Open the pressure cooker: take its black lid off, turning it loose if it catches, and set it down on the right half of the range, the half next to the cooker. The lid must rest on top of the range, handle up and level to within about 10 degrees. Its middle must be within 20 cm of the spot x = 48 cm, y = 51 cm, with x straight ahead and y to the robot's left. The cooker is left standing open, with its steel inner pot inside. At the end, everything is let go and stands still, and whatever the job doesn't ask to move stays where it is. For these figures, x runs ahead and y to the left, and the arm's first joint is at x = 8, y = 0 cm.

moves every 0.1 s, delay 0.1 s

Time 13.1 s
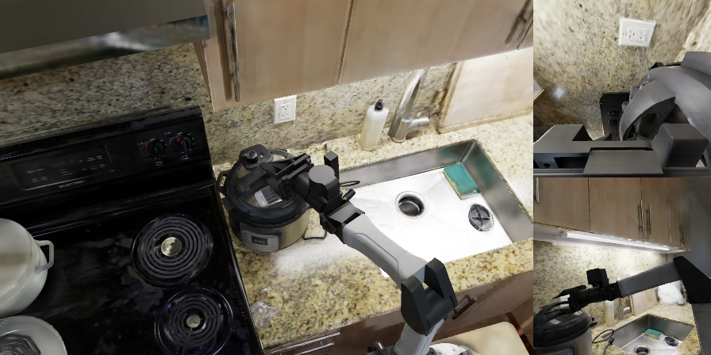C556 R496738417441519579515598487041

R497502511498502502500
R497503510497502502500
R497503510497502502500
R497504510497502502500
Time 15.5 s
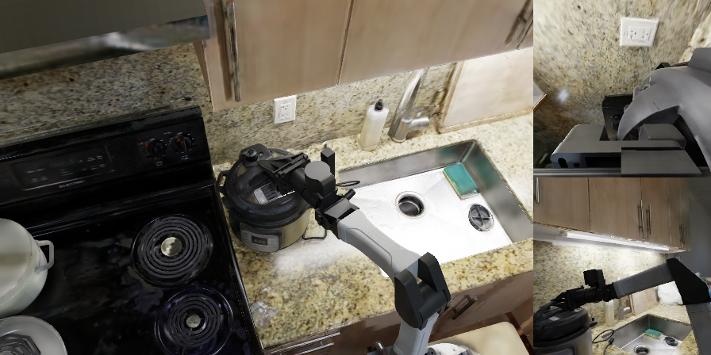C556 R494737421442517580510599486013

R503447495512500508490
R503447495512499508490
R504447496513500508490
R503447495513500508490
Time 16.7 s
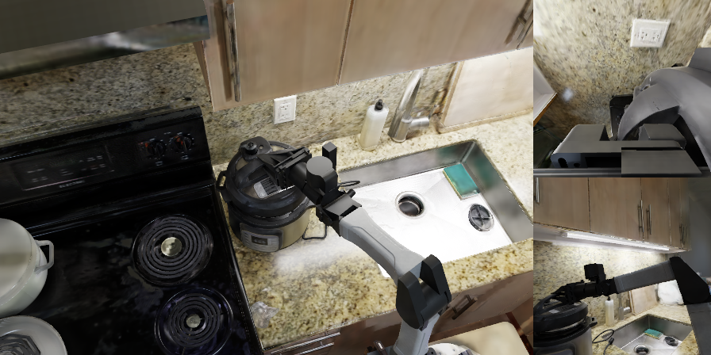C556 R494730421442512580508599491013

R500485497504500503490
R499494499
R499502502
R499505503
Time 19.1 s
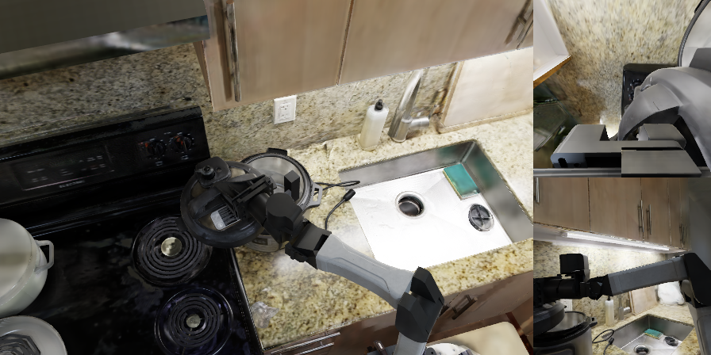C556 R469720392438503578503600499013

R467521483497505497490
R466526482497505497490
R466528482497505497490
R468527482497505497490
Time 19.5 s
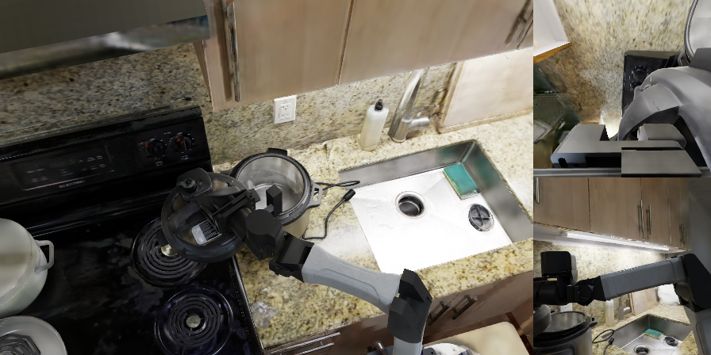C556 R458721383438503578503600499013

R469529482497504498490
R470531482498504499490
R472532484498504500490
R474538486498505500490
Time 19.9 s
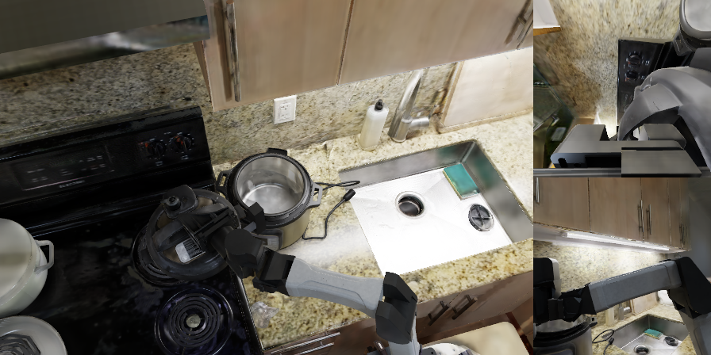C556 R449727374438504578506600499013

R475543487498504500490
R478544488498504500490
R482550490498504500490
R485557491498504500490
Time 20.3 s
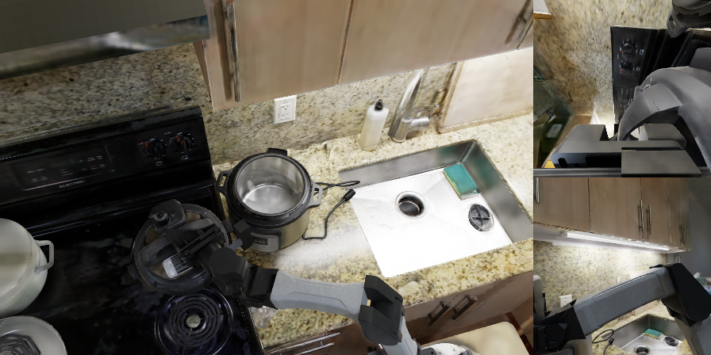C556 R442734369438503579505600500013

R487563493498504498490
R489573495497504496490
R491578496497503495490
R494576496497502495490
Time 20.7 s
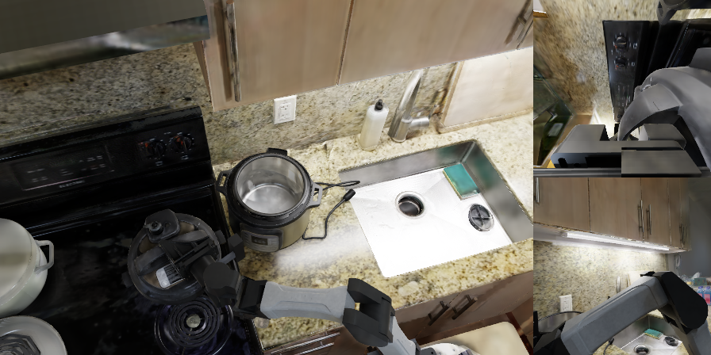C556 R438742366439500579501600501013

R497564497497502495490
R499555498497502496490
R501546498497502498490
R501543497498502499490
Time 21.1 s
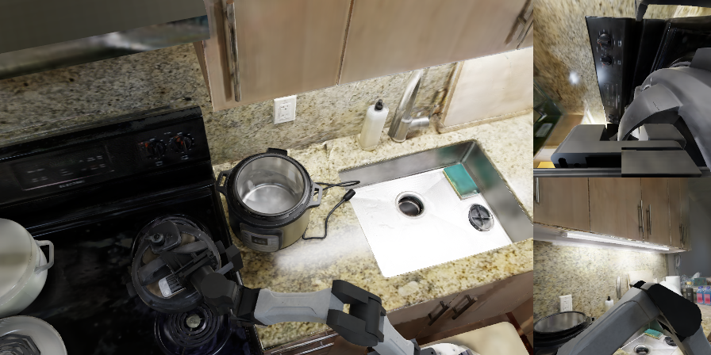C556 R436755366440502580504600500013

R502544497497502498490
R501547497497502496490
R502550497497501494490
R502550497497501493490
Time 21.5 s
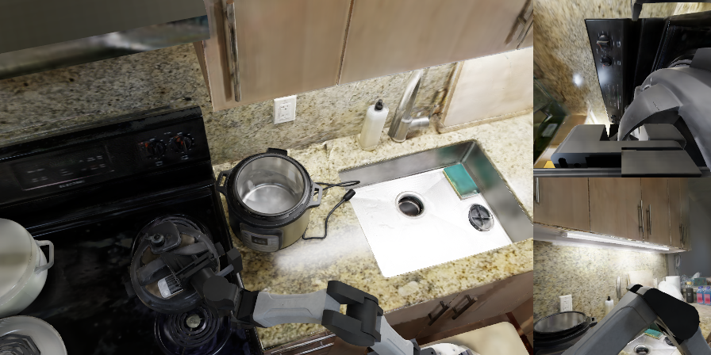C556 R436756366440499580500600501013

R502549497497501493490
R502548497497501493490
R502548497497501493490
R502546497497501493490
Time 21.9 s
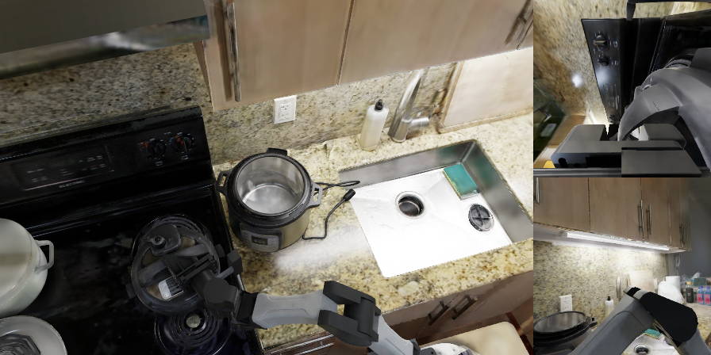C556 R436759366440499580499600501013

R502544497497501493490
R503542497496501493490
R503541497496501493490
R503540497497501493490
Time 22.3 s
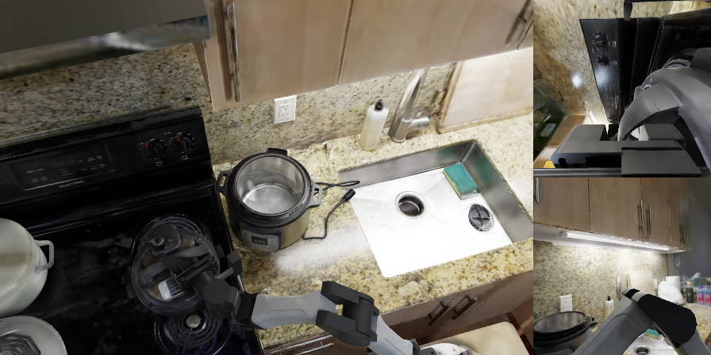C556 R436760366440499580499600501013

R503540497497501493490
R502538497497501493490
R501530498497501494490
R501515499498501497490
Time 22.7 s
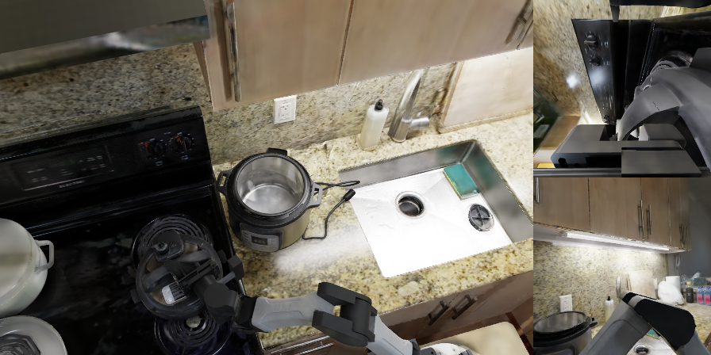C556 R437768365441503580503600499013

R501505499
R501505500
R501505500
R501505500
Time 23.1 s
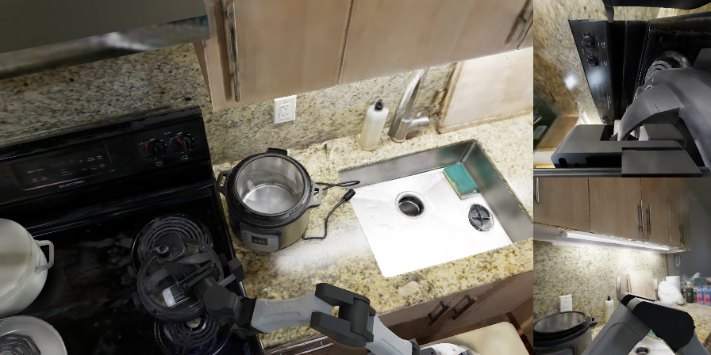C556 R437769365441503581503600498013

R501505500
R500505500
R500505500
R500504500
R500504500
R500504500
R500504500496500495529
R500503500492500492529
R500503500489500490526
R501507500489499485505
R503515500492499483500
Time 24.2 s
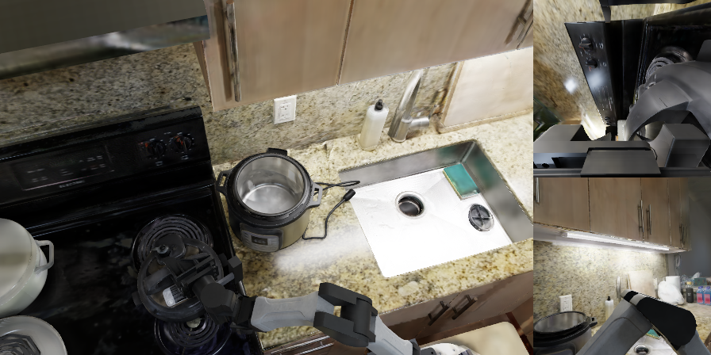C556 R436766365442507581500600491042

R503515499495498486500
R503514499498498487500
R503514499499498488500
R502514499500498488500
